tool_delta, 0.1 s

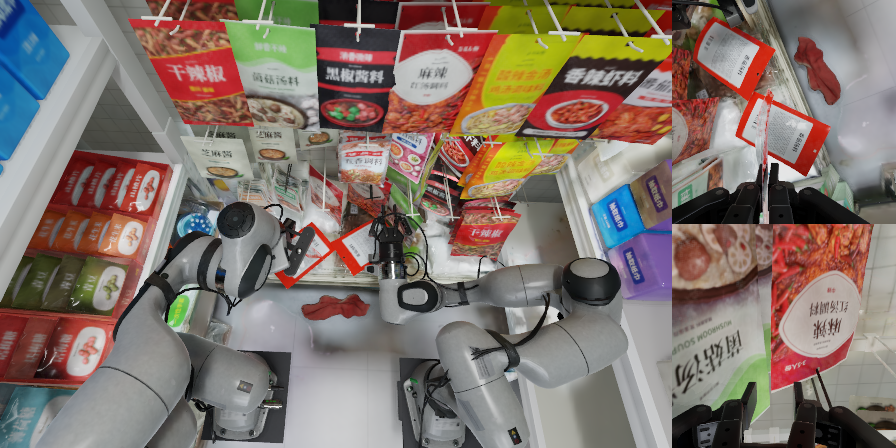R 178 948 535, -3 -25 97, -100 -1 -3, 36. L -122 866 370, 14 95 26, -43 30 -85, 6. Camera 1277, 1 89 45, 100 -1 0

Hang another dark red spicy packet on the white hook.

R509494532500500500499 L500500500500500500494
